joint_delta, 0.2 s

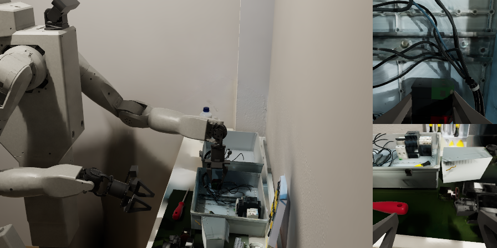R joints 30 -3 -2 124 -5 -25 1, 450 -240 132, 93 2 -36, 1 -100 -2, 90. L joints 42 13 -41 -61 -40 23 83, 686 32 69, -2 -25 -97, -100 4 1, 40. Torso joints -193. Base. Camera 658 -1540 897, -6 94 -34, 100 6 0

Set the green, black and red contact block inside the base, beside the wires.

R500500500500500500500499 L500500501510502497490494 B500500500
